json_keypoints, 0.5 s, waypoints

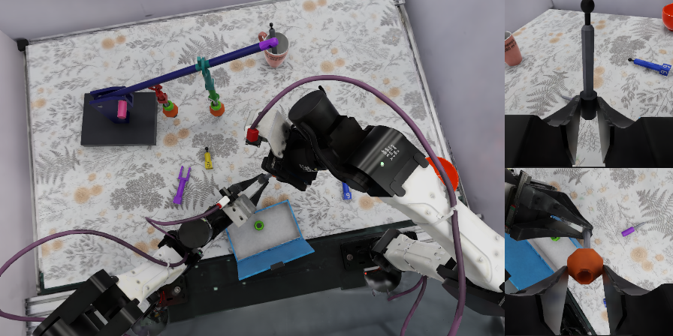R 222 -67 252, 19 56 -81, 87 -47 -12, 37. L 219 -29 139, 49 -87 2, -86 -49 -13, 18. Camera 116 9 883, 18 -3 -98, -18 -98 0
{"right": {"points": [199.9, -134.2, 348.3, 197.3, -53.3, 255.2, 247.5, -80.3, 248.0]}, "left": {"points": [160.8, 75.3, 136.5, 203.1, -38.6, 136.4, 235.6, -20.3, 141.4]}}

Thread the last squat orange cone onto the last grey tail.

{"right": {"points": [202.3, -131.6, 339.1, 217.0, -58.8, 244.3, 234.5, -68.2, 242.0]}, "left": {"points": [160.9, 75.1, 136.7, 210.9, -34.5, 137.8, 228.2, -24.8, 140.4]}}
